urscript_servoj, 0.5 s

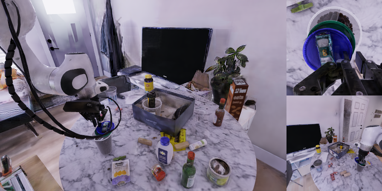R joints 0 2 19 -155 -4 160 -10, 388 135 149, 1 0 -100, -52 85 0, 19. Camera 130 -396 593, 66 57 -49, 62 -78 -6
servoj([-0.0071, 0.0369, 0.3273, -2.7091, -0.0676, 2.7927, -0.1778])
rq_move(201)

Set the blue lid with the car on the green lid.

servoj([0.0177, -0.1952, 0.3292, -2.6926, 0.0992, 2.5455, -0.2943])
